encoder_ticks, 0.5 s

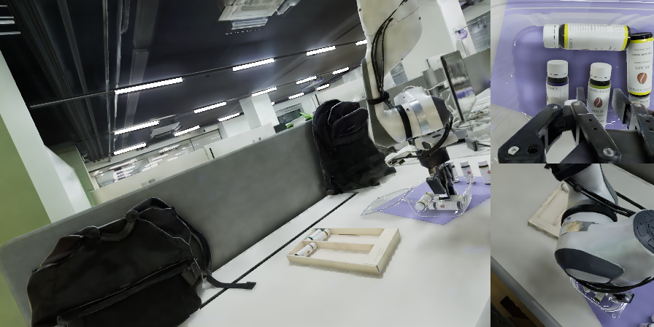R joints 0 36 -23 -132 44 159 116, 418 -242 22, -3 0 -100, 5 -100 0, 33. Camera 75 582 391, 86 -51 -6, -49 -79 -38
2054,2463,1783,542,2546,3861,3363,33

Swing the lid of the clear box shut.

2101,2361,1727,497,2419,3820,3227,33
